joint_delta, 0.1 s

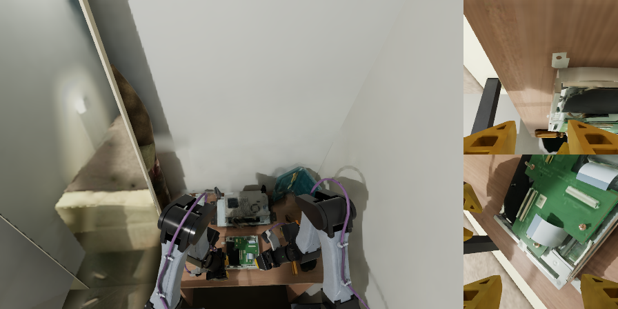R joints 14 129 23 35 -41 -5, 210 -77 74, 9 69 -72, 47 -66 -59, 54. L joints -25 126 25 24 28 -118, 181 66 59, -2 -51 -86, 100 -1 -2, 33. Camera -67 70 1005, 67 -4 -74, -4 -100 2

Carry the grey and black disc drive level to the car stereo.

R485329464322492482501 L525388432564516522512
